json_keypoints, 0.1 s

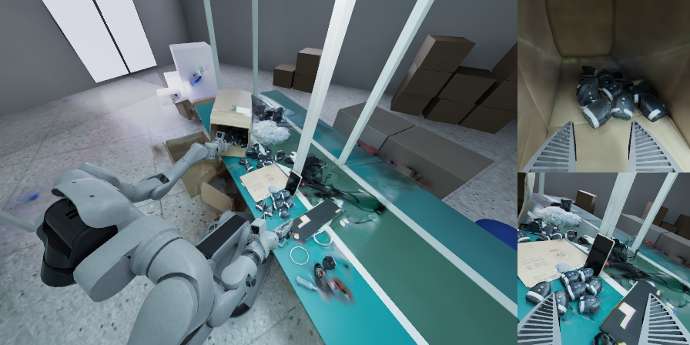R 356 -255 186, 92 1 -40, 14 -94 31, 119. L 760 356 105, 79 37 -49, 33 -93 -15, 77. Camera -2 -358 871, 59 33 -73, 50 -87 1
{"right": {"points": [245.7, -256.0, 233.0, 346.4, -190.0, 164.3, 365.4, -320.7, 206.7]}, "left": {"points": [665.6, 312.5, 164.5, 776.5, 311.3, 97.8, 744.1, 401.5, 112.7]}}

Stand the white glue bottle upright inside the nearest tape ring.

{"left": {"points": [656.6, 308.2, 163.4, 767.6, 304.6, 96.2, 735.4, 396.8, 110.6]}}
